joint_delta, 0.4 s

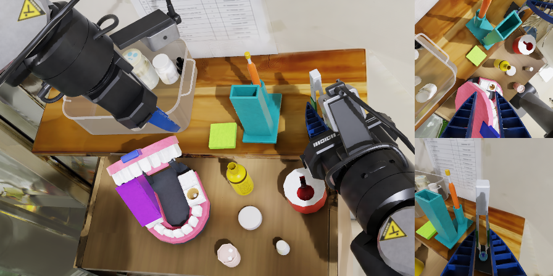R joints -78 -80 94 -124 20 35 22, 509 -128 83, 82 46 -34, 49 -87 0, 19. L joints -114 54 -92 -70 -52 -78 -86, 456 81 144, 0 -30 -95, -66 -72 22, 30. Camera 151 -195 717, 42 31 -85, 14 -95 -28

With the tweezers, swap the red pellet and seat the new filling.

R515511498510518505508498 L500500500500500500500501
